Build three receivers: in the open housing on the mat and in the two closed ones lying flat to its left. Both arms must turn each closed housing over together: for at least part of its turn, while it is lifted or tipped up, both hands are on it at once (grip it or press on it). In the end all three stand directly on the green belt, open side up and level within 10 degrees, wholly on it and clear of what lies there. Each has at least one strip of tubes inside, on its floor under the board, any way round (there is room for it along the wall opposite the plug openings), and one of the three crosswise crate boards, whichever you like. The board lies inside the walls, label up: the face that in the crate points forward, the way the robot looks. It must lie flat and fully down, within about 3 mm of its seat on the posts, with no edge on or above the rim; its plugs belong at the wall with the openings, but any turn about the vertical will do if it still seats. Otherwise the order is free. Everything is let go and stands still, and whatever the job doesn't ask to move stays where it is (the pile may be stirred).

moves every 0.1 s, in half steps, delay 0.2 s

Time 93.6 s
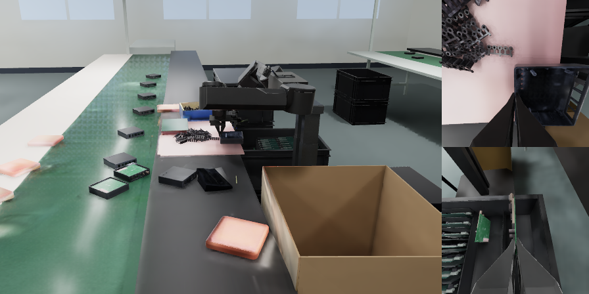C520 R521688821502571430400500497002e551587830 L500651699500599514600500499002e492575620

R498480495 L506482496
R498480495 L508482497
R497482497 L508482497
R495484496 L508482497
R497484497 L506482496
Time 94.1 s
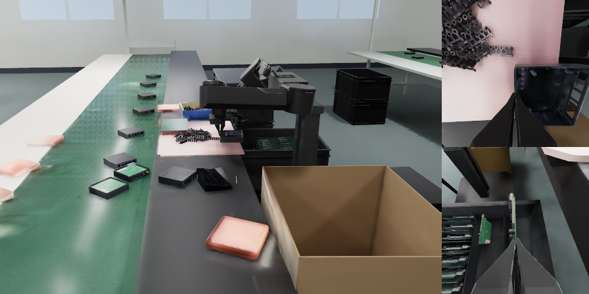C520 R521683820501571429400499498002e555584830 L500649699500599514600500499002e492574620

R497490497 L506484496
R496494498 L506486496
R496498498 L506488496
R496498498 L506488496
R496498498 L503490497
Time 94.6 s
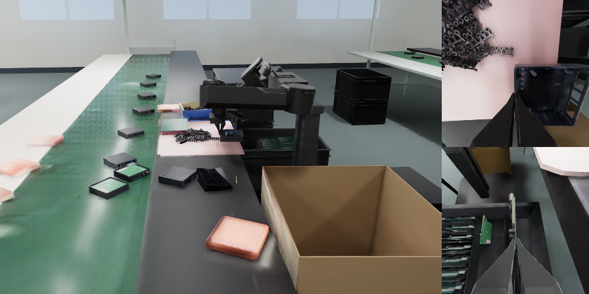C520 R521681820501571429400499498002e557583830 L500648699500599514600500499002e492573619

L503496499
hold
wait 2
R508482492498502505499 L478500479500506500498
R515462485496502509499 L458500457500512500498
R523448484492504512499 L429502444499506502498
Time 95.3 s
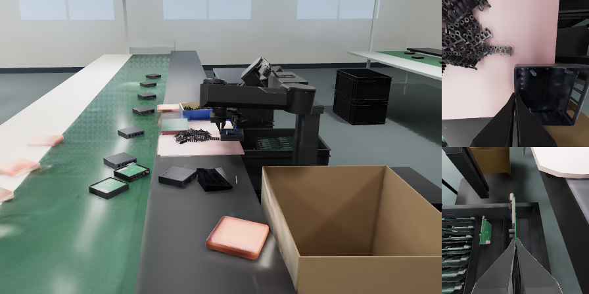C520 R521680819500571429400498498002e559581830 L502647698502599514600499493002e493572617

R512466488494504508499 L435504464
R511468481494504508499 L438506466498498504498
R512460477493504510499 L440506458498508504498
R520448474490506513499 L423506442498504504499
R518466488494506508499 L435504458
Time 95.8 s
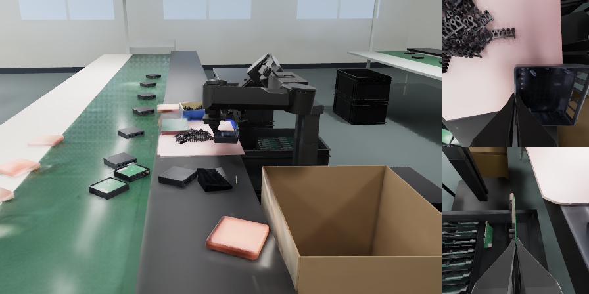C520 R525671816494568427400490500002e568576830 L492647688505599514598498482002e496572609

R514470484494504508499 L440504462500498504498
R514464478493504510499 L441506456498508504498
R517452471492506514499 L424506440498504504498
R517466486496506509499 L438508457
R514468482494504508499 L442508459499498502498
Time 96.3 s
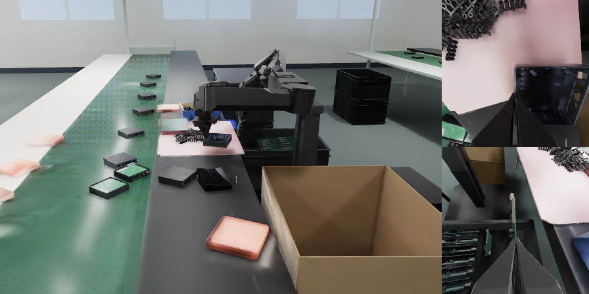C520 R530661812485563424402482504002e579570828 L480647678505599514596499472002e498572603

R512462477492504512499 L444510453498510499498
R516452470491504516499 L426510441497504501498
R517466486496506509499 L441510456
R508468482493506510499 L447512457499498502498e500524491
R501460472492504514499 L448516450500510500498
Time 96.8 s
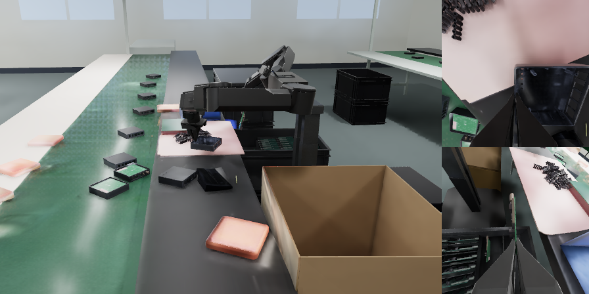C520 R535653809477560423404474508002e590564825 L469646667504599513594500467002e499572601

R504450467490504517499 L433516444501504498498
R506464481492506512499 L447514457
R498468479492506512499 L447516461500498500498
R491462472491506516499e524486486 L450522456500508500498
R492456468493506516499e530486483 L440526452501502498498
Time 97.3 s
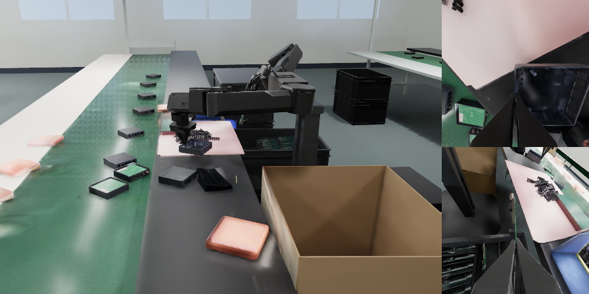C520 R535645804469552421407465513002e598561821 L459647657506599512590500456002e499577600

R501476483497504507499 L463520479
R493478482494502508499 L477528498
R482474477492504512499 L487538499501500498498
R483468475494504515499 L491544496
R489474480494504513499 L494540499500500496498e492524512
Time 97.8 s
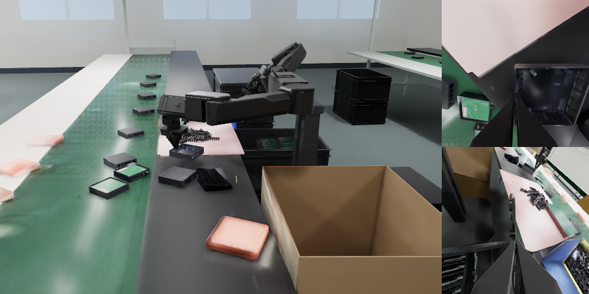C520 R533637798461545419412456517002e603560819 L451650650505599512588501453002e498583600

R492482488495504506499 L493528501e492504514
R494492493 L496522505
R497496497 L496524498
R499496497 L498526499
R499496497 L501530503
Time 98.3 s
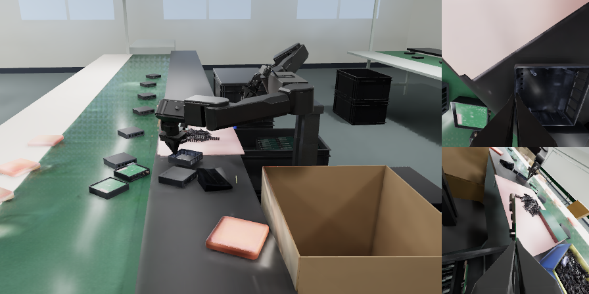C520 R531634796458541419415451519002e605560818 L450655649505599512588501453002e497588600

R498496499 L502534501e495502511
L501530503e494494513
L502522495495502498498
L499510502
L500510504
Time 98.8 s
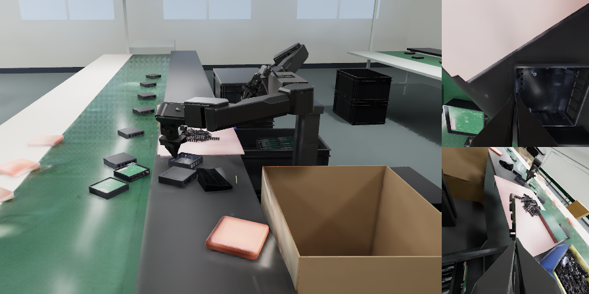C520 R531634795458540419415451520002e606560818 L450659649507599514589500454002e497588601

L500510504
L500512504
L500512504
L500508504
L500506500
L502506496
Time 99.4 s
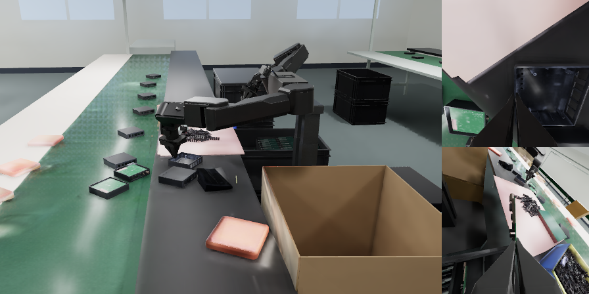C520 R531634795457540419415451520002e606560818 L450659650507599513588500453002e497588601

L499506497
L500506496
L499504497
L501506498
L503504499
L503504499
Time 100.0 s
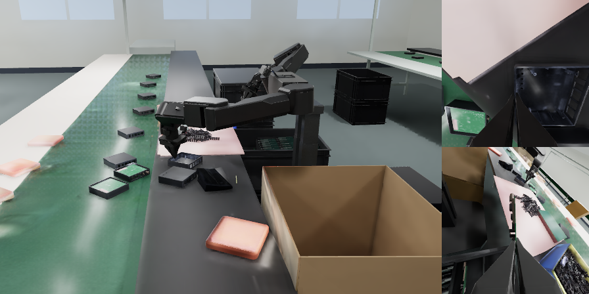C520 R531634795457540419415451520002e606560818 L450659650506599513588500453002e496588602

L503504499
L503504499
L503504499500498500530
L503504499500498500530
L504502500501500498523
L499492502502502501505
L496490500
L496492500
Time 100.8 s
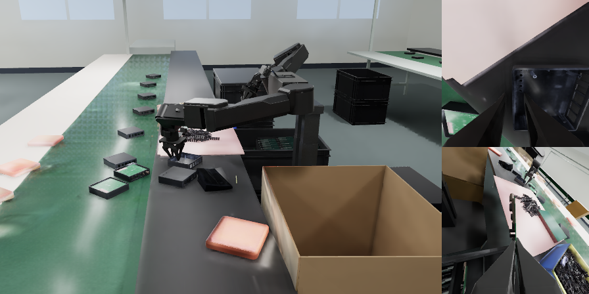C520 R531634795457540419415451520002e606560818 L451661650508599512588499453031e496589602

L497494501
L499462502
L499432502
L504422515496486505500
L521436538498472504500e514378524
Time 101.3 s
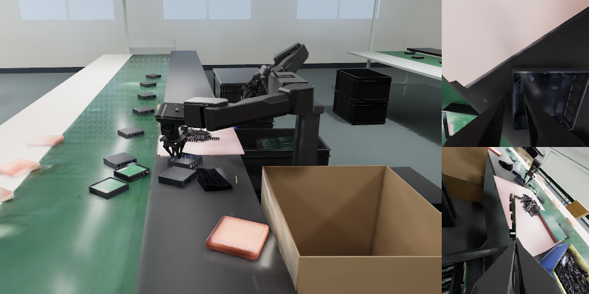C520 R531634795457540419415451520002e606560818 L451656651509599513589499454031e497584603

L543478532486474502500
L555502549493470497500
L561510555495472496500
L562510558497472497500e503500493
L558498565498472499500e501506492
